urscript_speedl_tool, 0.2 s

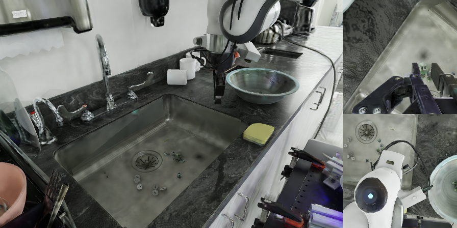R 143 342 656, 2 100 2, -12 2 -99, 21. Camera 572, -2 52 86, 100 3 0

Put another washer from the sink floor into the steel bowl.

speedl(in_tool([0.096, -0.089, -0.054, -0.02, -0.02, -0.08]), a=5)
rq_move(254)
